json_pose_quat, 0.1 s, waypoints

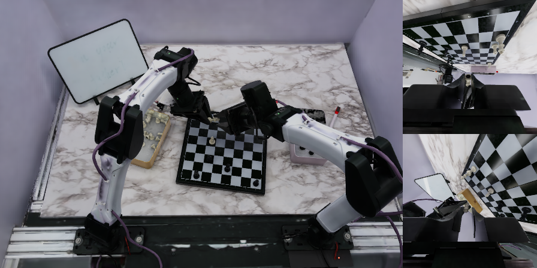R 332 -29 136, 53 43 -74, -70 -28 -66, 27. L 344 15 117, -22 -38 -90, 94 -34 -9, 18. Camera -169 45 953, 48 -1 -88, -2 -100 1
{"right": {"position": [0.332, -0.029, 0.136], "rotation": [0.344, -0.790, 0.494, -0.119], "gripper": 0.027}, "left": {"position": [0.344, 0.015, 0.117], "rotation": [0.093, 0.793, 0.566, -0.206], "gripper": 0.018}}

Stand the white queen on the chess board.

{"right": {"position": [0.335, -0.025, 0.134], "rotation": [0.352, -0.789, 0.489, -0.121], "gripper": 0.026}, "left": {"position": [0.344, 0.014, 0.117], "rotation": [0.097, 0.792, 0.567, -0.206], "gripper": 0.000}}
